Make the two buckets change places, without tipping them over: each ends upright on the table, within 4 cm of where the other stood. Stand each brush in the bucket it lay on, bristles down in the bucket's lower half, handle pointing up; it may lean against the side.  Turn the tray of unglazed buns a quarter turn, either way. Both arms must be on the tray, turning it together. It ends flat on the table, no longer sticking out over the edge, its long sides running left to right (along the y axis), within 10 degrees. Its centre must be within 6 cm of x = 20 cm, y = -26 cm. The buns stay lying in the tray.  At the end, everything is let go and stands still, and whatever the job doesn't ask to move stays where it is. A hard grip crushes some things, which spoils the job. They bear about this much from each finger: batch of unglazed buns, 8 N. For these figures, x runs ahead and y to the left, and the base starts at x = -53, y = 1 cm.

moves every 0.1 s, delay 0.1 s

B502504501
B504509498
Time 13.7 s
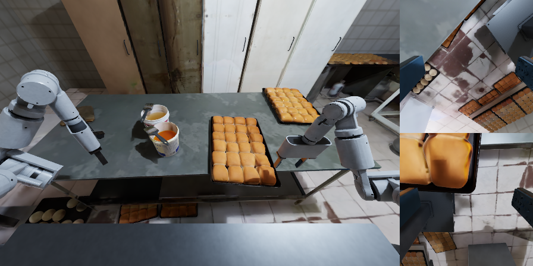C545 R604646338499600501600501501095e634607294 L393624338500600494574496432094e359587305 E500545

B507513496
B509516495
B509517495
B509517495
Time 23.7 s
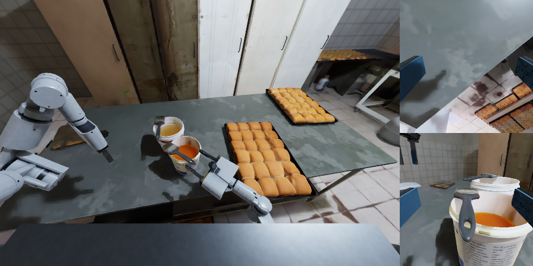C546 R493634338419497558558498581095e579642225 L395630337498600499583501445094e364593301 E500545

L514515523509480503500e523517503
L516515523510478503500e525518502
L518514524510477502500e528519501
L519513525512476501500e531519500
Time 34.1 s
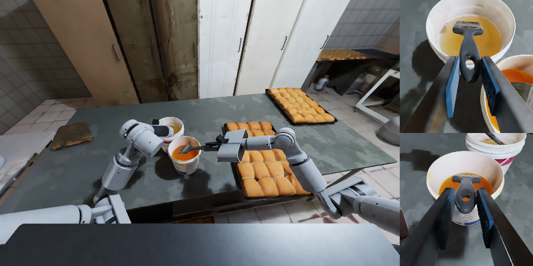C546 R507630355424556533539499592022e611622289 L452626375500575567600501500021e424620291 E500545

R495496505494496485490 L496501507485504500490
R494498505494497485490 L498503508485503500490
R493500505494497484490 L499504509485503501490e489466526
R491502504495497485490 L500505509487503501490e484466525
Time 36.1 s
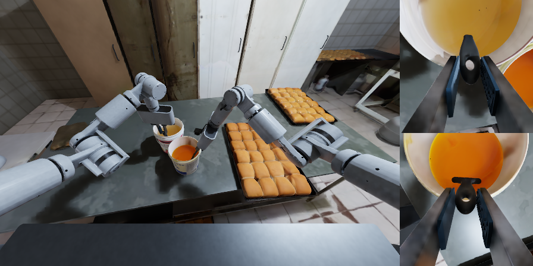C546 R499637360466594511530500595021e577585312 L450636385501598517599501489020e416580317 E500545

R499501501 L501501502e496490503
R498502500500500499490 L499501502499500500490
R499502500499500499490 L500502501
R499502500 L501501501499501500490
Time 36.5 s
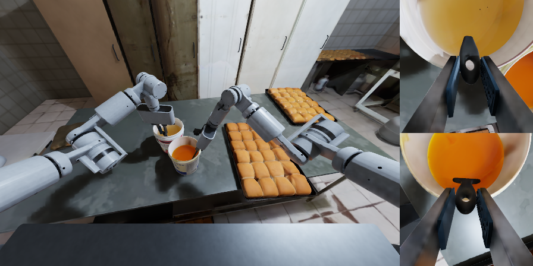C546 R498638360468594510530500595021e576583312 L450637385501599516599501489020e415576318 E500545

R499502501500500499490 L501502501
R499502500500499498490 L501501501499500500490
R498501500 L500502500e502489502
R498501501499500499490 L500501501498500500490
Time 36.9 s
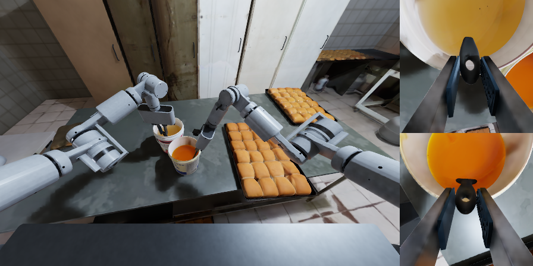C546 R498639360470595509529500596021e574582312 L451638386501599514599501488020e417574318 E500545

R499500500 L500500501
R499501500500500499490 L502499501
hold
hold
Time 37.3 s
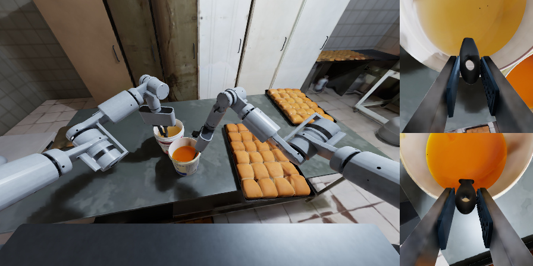C546 R497643359471595509531500595021e571583309 L450642386501599513599501486020e416574318 E500545

hold
hold
R500499500500500500530 L500499500500500500530
R500499500500500500530 L500499500500500500530
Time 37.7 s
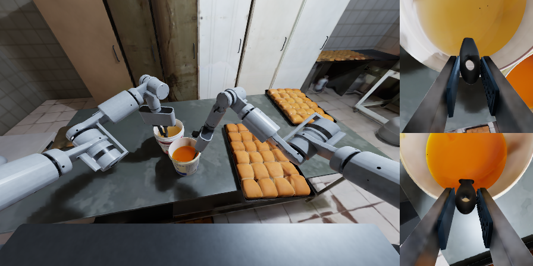C546 R497643359471595509531500595024e571583309 L450642386501599513599501486023e416574318 E500545

R500499500500500500523 L500499500500500500524
R500499500500500500510 L500499501500500500511
R502494503500500502500 L502495502
R503489505501500504500 L503491503502501499500
